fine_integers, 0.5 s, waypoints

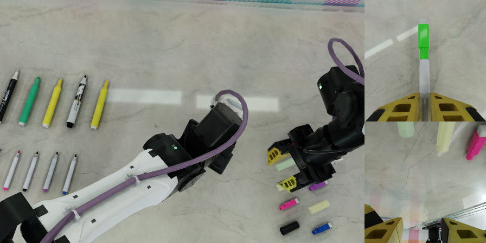R 301 -176 96, -24 49 -84, -90 -44 0, 35. L 377 -63 51, 47 -32 -82, -51 -86 4, 8. Camera 149 3 755, 35 1 -94, 4 -100 0
30119,-17615,9558,-23402,14488,6896,3509,37736,-6307,5058,27240,-7323,8378,820

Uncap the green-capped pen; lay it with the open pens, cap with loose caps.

35667,-8373,9985,-21867,13882,8969,3558,32875,1147,10026,22407,-12278,5520,0
